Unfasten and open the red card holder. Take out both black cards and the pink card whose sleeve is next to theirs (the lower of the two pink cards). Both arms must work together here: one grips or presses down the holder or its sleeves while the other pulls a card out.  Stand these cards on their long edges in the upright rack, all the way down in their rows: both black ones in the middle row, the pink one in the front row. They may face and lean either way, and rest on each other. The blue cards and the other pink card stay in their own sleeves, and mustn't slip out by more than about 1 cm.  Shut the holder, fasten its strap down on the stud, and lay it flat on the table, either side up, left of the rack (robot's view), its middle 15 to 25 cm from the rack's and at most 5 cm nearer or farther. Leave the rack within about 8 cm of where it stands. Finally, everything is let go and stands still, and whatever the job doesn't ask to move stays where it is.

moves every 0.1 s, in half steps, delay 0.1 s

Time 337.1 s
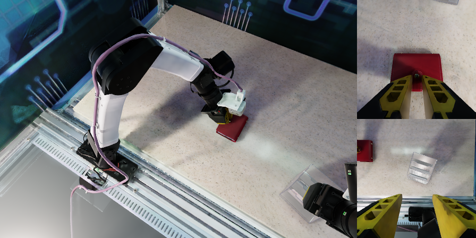C561 R579633269520592534585501447059 L542670342553577466448499415020

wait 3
L500484500
L500470500
L500456492
L502442483500502500500
L504440453502508499500
L508440426501514498500
L511444425503514495500
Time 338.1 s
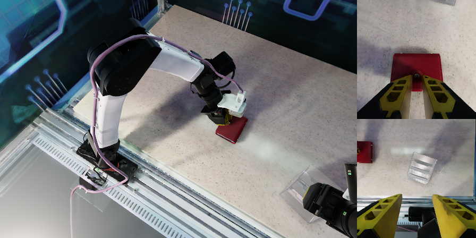C561 R579633269520592534585501447059 L542667335551578463444498417020

L506454420501514496500
L498468420499512498500
L497472426501510498500
L503474431503510495500
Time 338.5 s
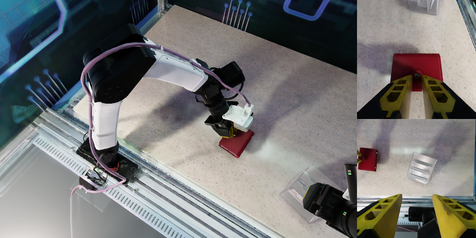C561 R579633269520592534585501447059 L542667322545579458437495422020

L508472444504508493500
L513470453503508489500
L513468470503504489500
L512476484503502489500
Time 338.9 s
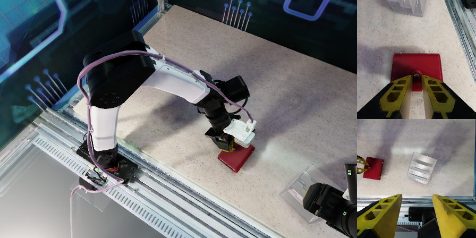C561 R579633269520592534585501447059 L542668315542579456434494425020

L513482493503500489500
L513486495503500489500
L513490495503500489500
L514492496503500489500
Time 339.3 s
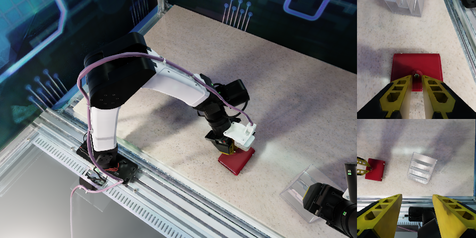C561 R579633269520592534585501447059 L542669314544579457434496425020

L512496497504500491500
L510498497502500493500
L510502497502502493500
L508502498
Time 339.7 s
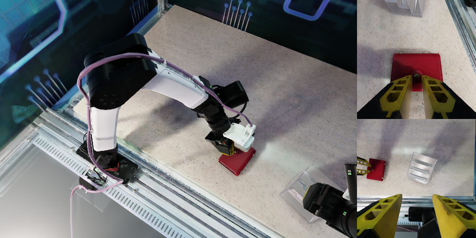C561 R579633269520592534585501447059 L542670314546578458434498425020

L507500496
L505500495
L503498495
L503498495
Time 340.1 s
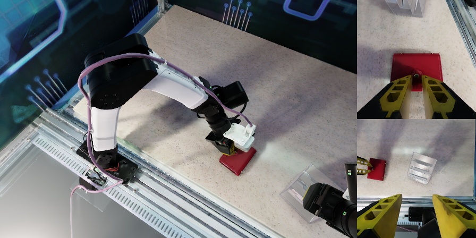C561 R579633269520592535585501447059 L543670315546578458434498425020

L503498495
L503498495
L503498497
L503500497
L503498497499500498526
L501500498500500500526
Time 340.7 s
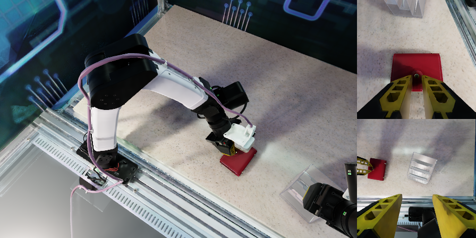C561 R579633269520592535585501447059 L543670314547577458433500425029

L499500502501498502516
L497500503
L497500503
L497502503
L497502503
L497500503
L491484506
